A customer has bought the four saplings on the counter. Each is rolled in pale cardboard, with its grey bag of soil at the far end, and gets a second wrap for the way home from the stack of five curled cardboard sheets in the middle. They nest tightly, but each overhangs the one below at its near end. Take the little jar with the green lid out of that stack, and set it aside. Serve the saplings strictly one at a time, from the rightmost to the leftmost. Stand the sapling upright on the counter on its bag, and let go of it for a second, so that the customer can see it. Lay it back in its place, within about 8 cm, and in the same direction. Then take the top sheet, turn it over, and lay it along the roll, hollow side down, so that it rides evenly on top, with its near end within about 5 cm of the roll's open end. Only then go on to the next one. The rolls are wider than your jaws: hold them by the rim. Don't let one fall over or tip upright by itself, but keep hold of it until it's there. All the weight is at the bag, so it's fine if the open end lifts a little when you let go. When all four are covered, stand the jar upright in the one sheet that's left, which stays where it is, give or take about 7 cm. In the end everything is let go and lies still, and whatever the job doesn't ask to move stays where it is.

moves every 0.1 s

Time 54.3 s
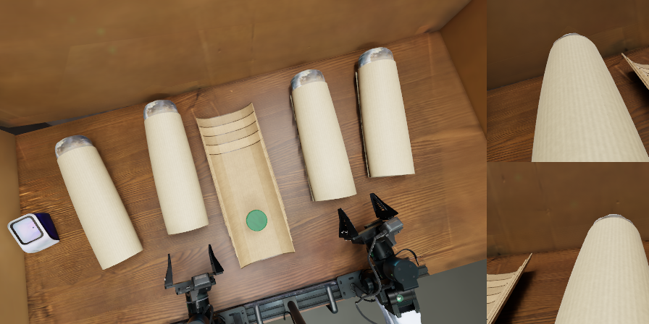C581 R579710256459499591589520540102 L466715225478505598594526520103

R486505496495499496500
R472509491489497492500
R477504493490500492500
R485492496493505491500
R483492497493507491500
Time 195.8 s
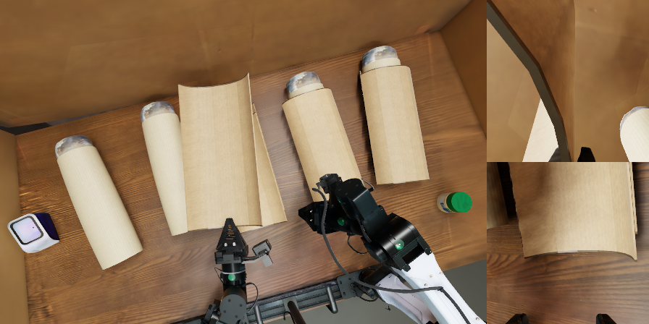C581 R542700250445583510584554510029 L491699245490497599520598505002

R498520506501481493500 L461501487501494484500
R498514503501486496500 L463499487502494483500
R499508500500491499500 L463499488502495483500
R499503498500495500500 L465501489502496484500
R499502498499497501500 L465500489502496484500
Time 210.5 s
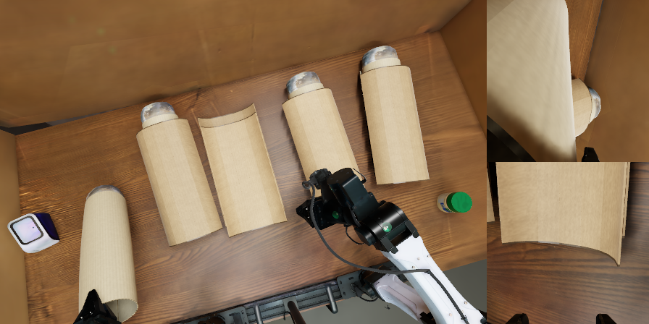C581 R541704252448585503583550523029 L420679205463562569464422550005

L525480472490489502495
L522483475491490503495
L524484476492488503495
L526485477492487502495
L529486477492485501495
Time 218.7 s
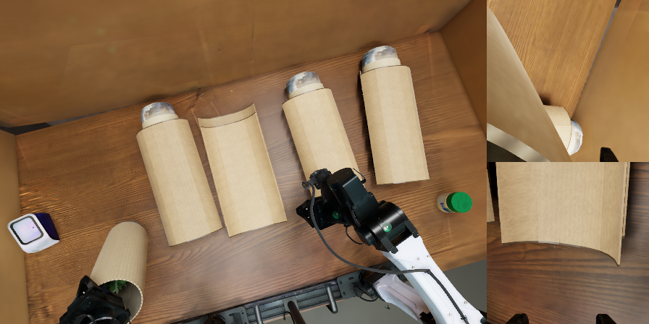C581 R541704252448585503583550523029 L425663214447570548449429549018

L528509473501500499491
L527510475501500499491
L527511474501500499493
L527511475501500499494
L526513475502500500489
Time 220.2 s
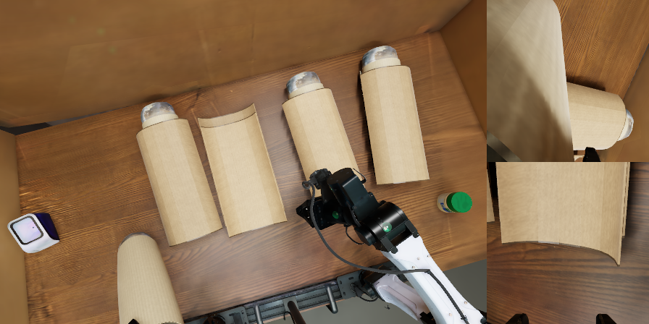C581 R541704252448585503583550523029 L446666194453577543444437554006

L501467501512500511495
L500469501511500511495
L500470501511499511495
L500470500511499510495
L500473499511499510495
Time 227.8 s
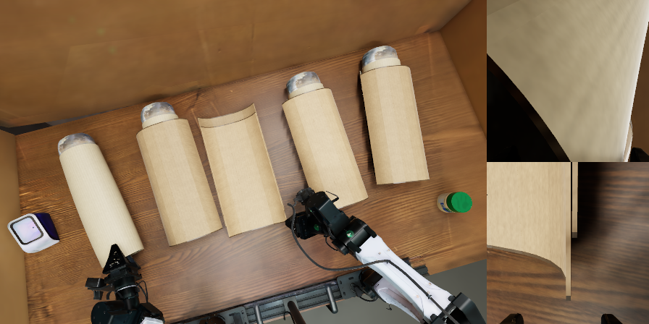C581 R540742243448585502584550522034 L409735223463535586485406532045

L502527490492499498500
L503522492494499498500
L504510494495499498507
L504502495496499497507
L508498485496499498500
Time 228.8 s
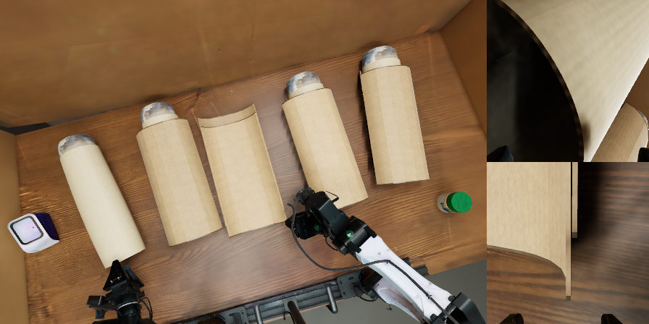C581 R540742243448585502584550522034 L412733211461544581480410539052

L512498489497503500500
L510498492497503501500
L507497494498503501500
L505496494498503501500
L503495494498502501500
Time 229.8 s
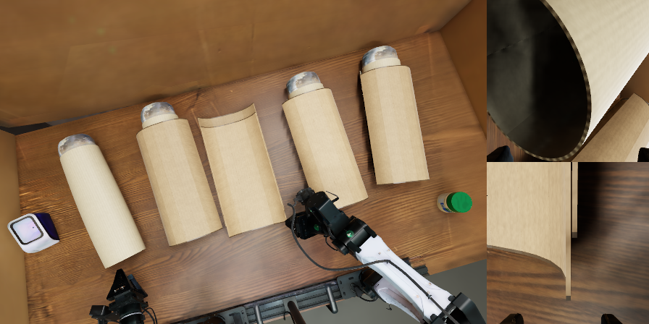C581 R540742243448585502584550522034 L416731206463547580480412543052

hold
R494509501
R489518503
R487527501
R488531500498501497500
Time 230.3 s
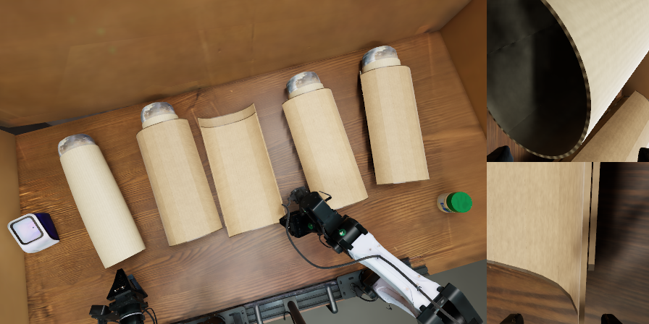C581 R535746244446584504582552524034 L416731206463548580481412544052

R488530500498501497496
R488530502498502497500
R494522501498502497488
R500513499498502497488
R502506500499502498488
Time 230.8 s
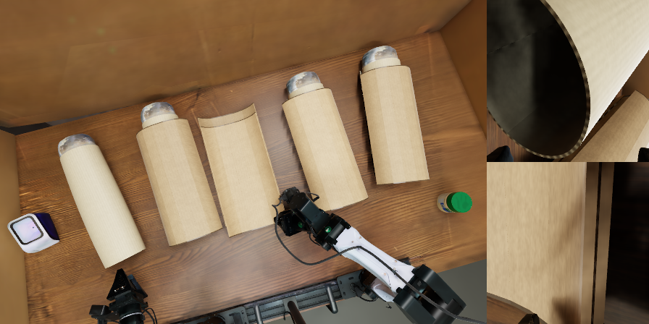C581 R531754244447585503583551524020 L416731206463548580481412544052

R501504500499501499489
R502504500499501499491
R502504500499501499493
R501504500499501499495
R502503499
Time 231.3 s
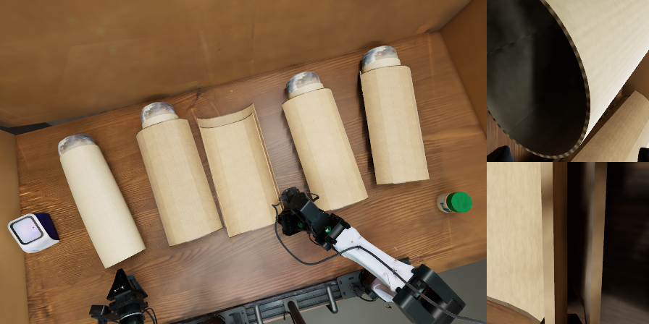C581 R531754244447585504583551523003 L416731206463548580481412544052

R501503500
R501502500
R501486499500500499504 L501478501500500499505
R501470499 L502456501500501499505
R499452502501501501500 L509444505503502505507
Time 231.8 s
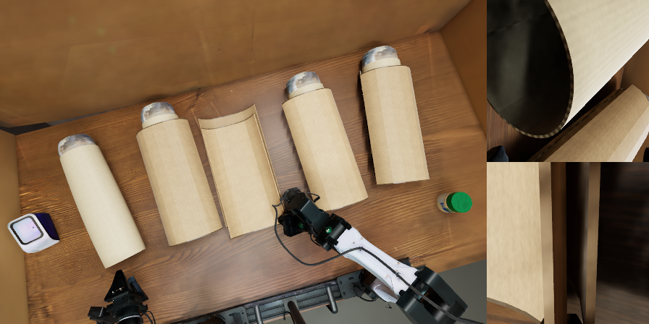C581 R533752243451587502585547522003 L418724206466550580477413544057

R495441505502503505500 L517445509505504508505
R492438509503505508500 L532468514506506504505
R491438511504507509500 L538482518507507502500
R490439512505507510500 L541491518507507500500
R492439512505508511500 L544503518507507497500
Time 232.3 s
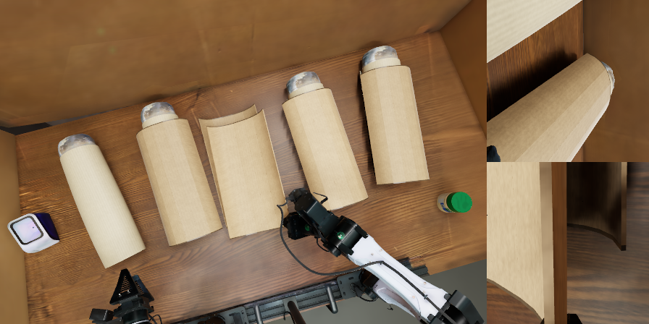C581 R534737242451587503586548515003 L429708211467539586491408538063

R493437512505510512500 L544507520506506496500
R495436512504511512500 L543509521506506495500
R495447512504509511500 L527510513503502495500
R496447512505509511500 L524512511502500494507
R499446510504510510500 L527512513502500495507
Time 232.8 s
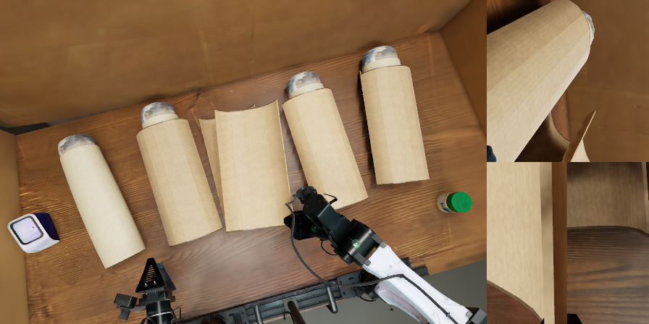C581 R534723244446584508584554506003 L446706219479531593497405531068

R500438510504512511500 L534510516503501497500
R499445511505510510500 L519511510502498496500
R500445511505510510500 L517512508501496496500
R502445510505511510500 L522512509502497496500
R502438510505512511500 L531509511503499498500
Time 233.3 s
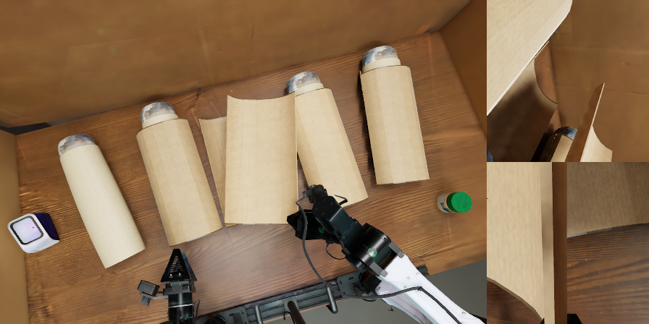C581 R534710245443581515581559495003 L462705225490524596500403525070

R502445509506510510500 L516511507502495497500
R501459507506506508500 L513511505501494497506
R502472505505504506500 L518511504502494498506
R502477504504502505500 L528508505503497499500
R502477504505502505500 L513509503502493499500
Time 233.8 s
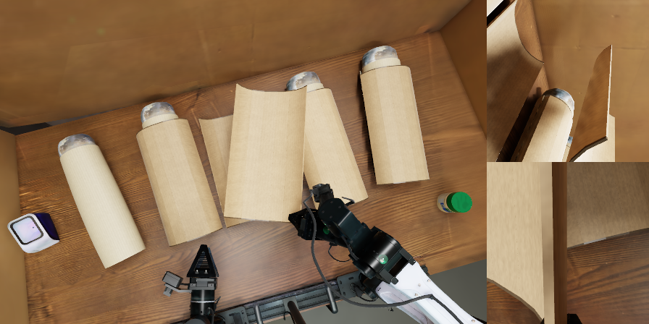C581 R534704246441578519578562490003 L478704228500519598501402519075

R502476503505501505500 L509509503502491498500
R501479502505501504500 L516509503503493499500
R501485502504500503500 L526508503504496499500
R501494501 L512512502502493499500
L510515505500492500506
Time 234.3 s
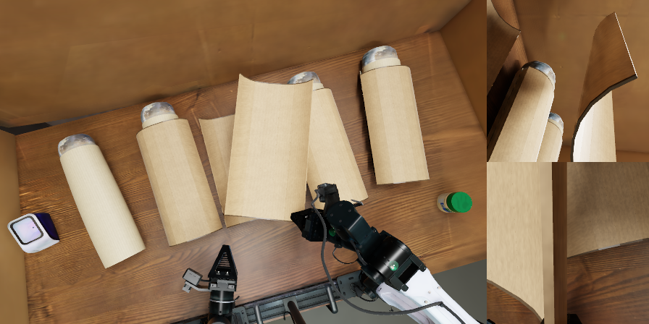C581 R534698247438575523575565492003 L491701229505511599500401511077

L517514508501494500506
L528514509501498500500
L515519505499496501500
L515519507499496502500
L521514510501497501500
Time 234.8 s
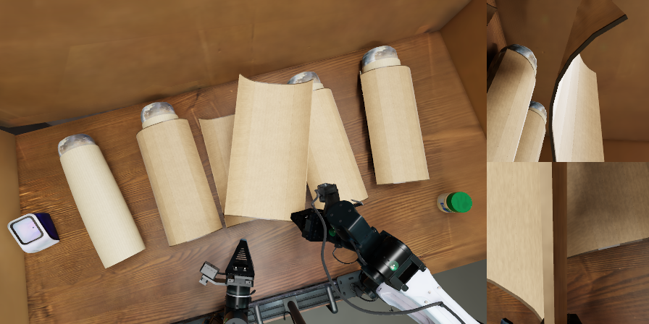C581 R534698247438575523575565492003 L503699233509504600497400504081

L527516511500499502500
L525518515500499504505
L520512517501499503505
L512512513499499504500
L507504514
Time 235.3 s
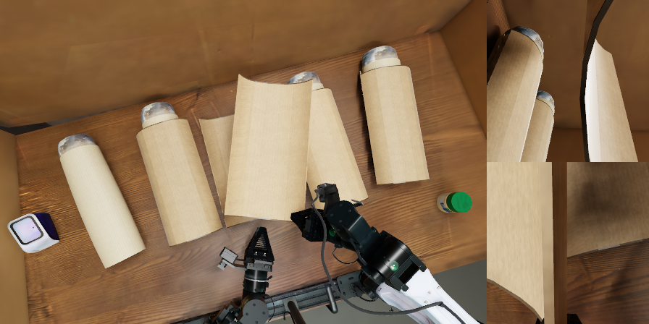C581 R534698247438575523575565493003 L513705240512505599501400505086

L504495516
L504495517
L502499511
L501498509
L501498509
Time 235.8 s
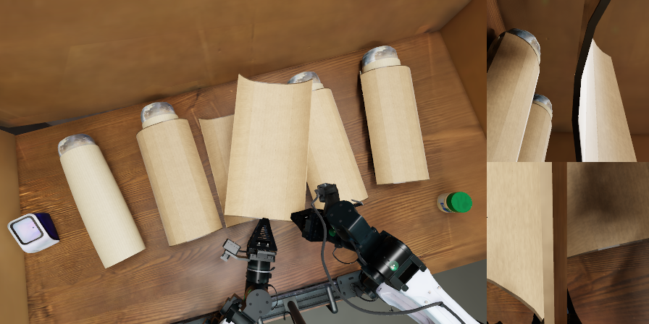C581 R534698247438575523575565493003 L515704246511504599501400504086

L501497509
L501498509
L501497508
L501497508
L501498507
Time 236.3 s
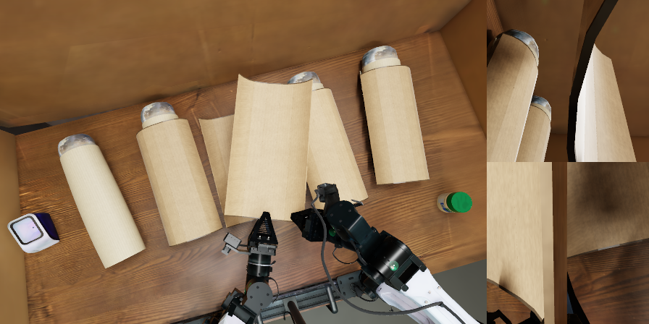C581 R534698247438575523575565493003 L515704249511505599501400504086

L500498505
L500498502
L500497500
L499497500
L499497500
L499497500
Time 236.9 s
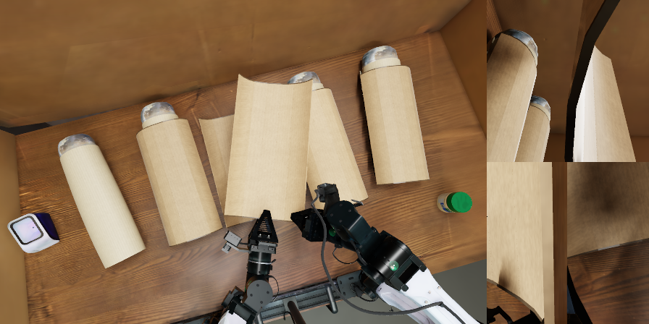C581 R534698247438575523575565493003 L515704250511504599500400504086

L499498500
hold
hold
hold
hold
L497502501501497500494
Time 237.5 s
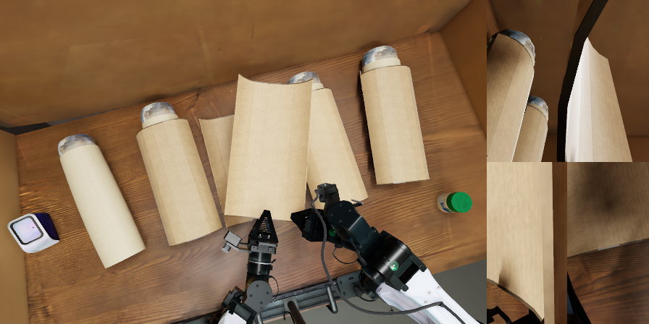C581 R534698247438575523575565493003 L515703250511503599500400503084

L496503501502495501494
L496506500500496501488
L496508499499496502488
L497506498499498501488
L498507498498498501488
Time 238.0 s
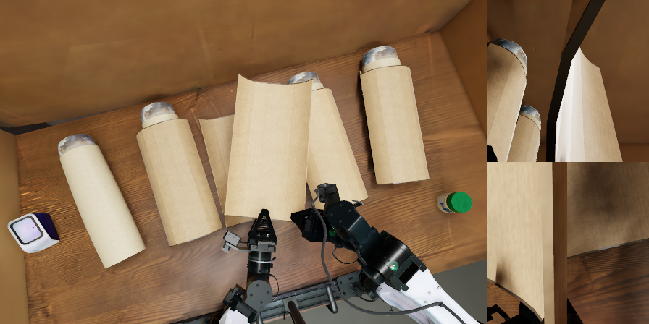C581 R534698247438575523575565493003 L514702251508500600500400500063

L499507497498499501488
L499507497498499501488
L500507497498500501488
L500506498498500501488
L500506498498500501488
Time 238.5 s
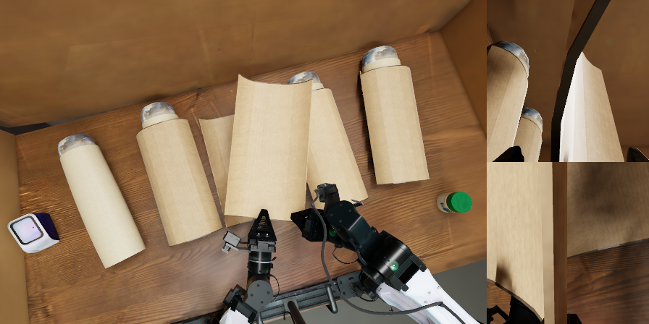C581 R534698247438575523575565493003 L514703251507501600500400501040

L500505498499500501488
L499504498499500501488
L499502499500500500488
L500500500500500500488
L500500500500500500488
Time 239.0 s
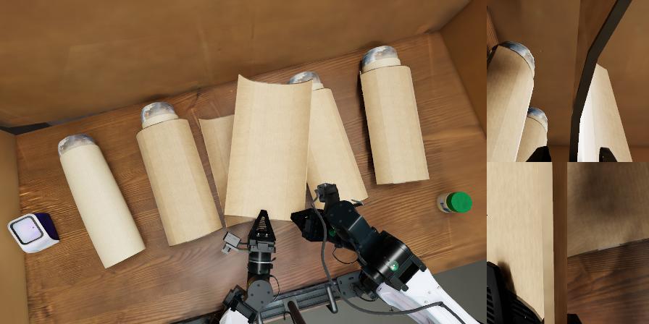C581 R534698247438575523575565493003 L514704251507502600501400502016

L500499500500500500490
L500499500500500500492
L500499500500500500495
hold
hold
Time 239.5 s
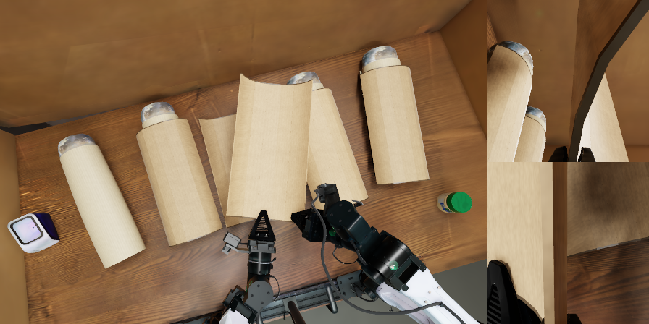C581 R535698247438575523576565493003 L514704251507502600501400502002

hold
hold
R499500501500500500527
R499500501500500500527
R499500500500500500516 L500498501
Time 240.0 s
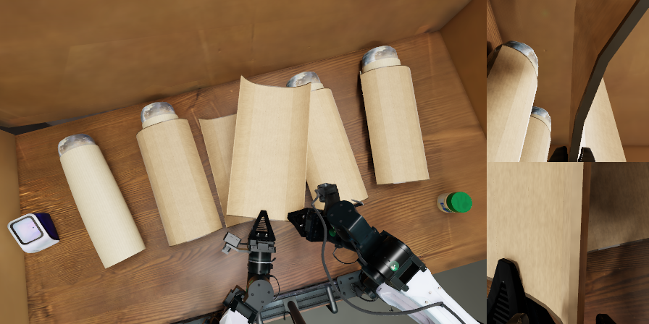C581 R534698247438575523575565493029 L514705251507503600502400503002

R500502500 L500497501
R500502500 L500497501
R500502500 L500497501
R509491496 L500497501
R519480493 L500497500
R525469490 L500498500
R527474502504500500506 L487497496500499504500
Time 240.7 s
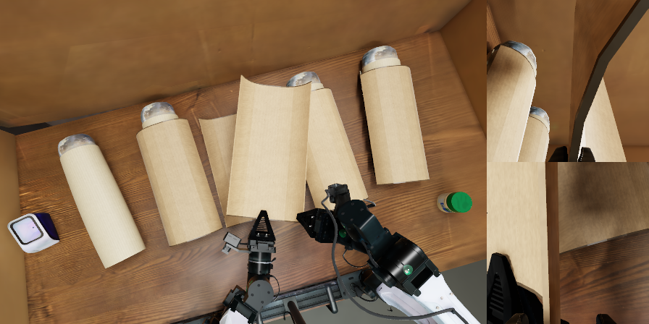C581 R540694247441577523577563489030 L514705251507503600501400503002

R527486515507501499506 L473497491499497509500
R528501524507501496500 L462495486499496513500
R530507524506500494506 L460496484499496514500
R530509523505500493506 L463498484498497516500
R530511523505499492500 L465500485497498516500
